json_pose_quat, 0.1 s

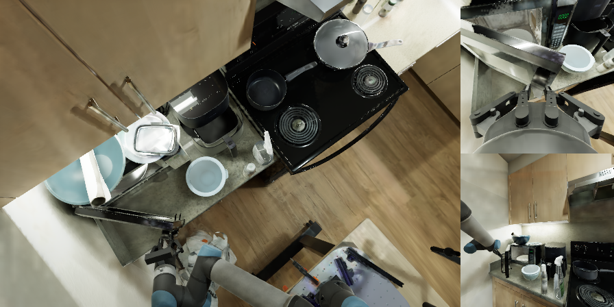R 658 370 229, 56 -25 -79, -41 -91 0, 30. Camera 592 99 1371, 14 -13 -98, -65 -76 0
{"arm": {"position": [0.658, 0.370, 0.229], "rotation": [0.069, 0.924, -0.199, 0.317], "gripper": 0.030}}

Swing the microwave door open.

{"arm": {"position": [0.645, 0.392, 0.230], "rotation": [0.075, 0.923, -0.207, 0.315], "gripper": 0.000}}
